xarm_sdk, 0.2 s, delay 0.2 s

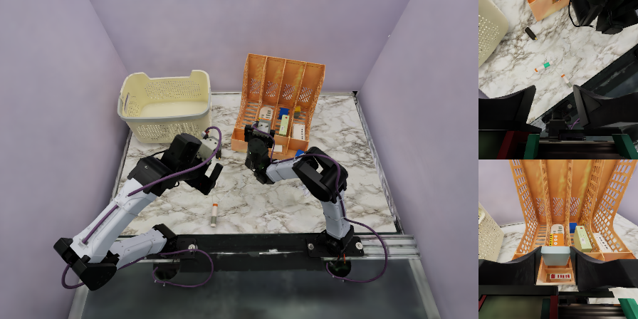R 441 -51 138, 97 -24 1, -24 -97 -1, 60. L 184 158 228, 49 -39 -78, -63 -78 0, 86. Camera -173 45 944, 50 -1 -86, -1 -100 0
right.set_servo_cartesian([441.2, -51.0, 137.7, -42.0, -89.2, -152.0])
right.set_gripper_position(590)
left.set_servo_cartesian([184.3, 157.9, 227.8, 179.9, -38.9, -38.7])
left.set_gripper_position(845)

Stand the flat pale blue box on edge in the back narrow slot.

right.set_servo_cartesian([436.5, -55.0, 107.3, 103.1, -88.2, 62.9])
right.set_gripper_position(541)
left.set_servo_cartesian([184.3, 158.0, 227.7, 180.0, -38.9, -38.8])
left.set_gripper_position(846)
